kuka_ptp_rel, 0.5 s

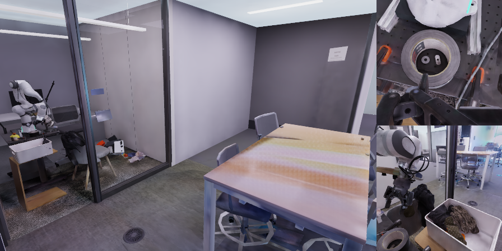R joints 16 -11 6 -160 4 114 2, 187 92 330, -56 -15 -82, -29 96 1, 88. Camera 3587 -564 1122, -65 71 -27, 74 67 0

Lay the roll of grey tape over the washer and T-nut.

END
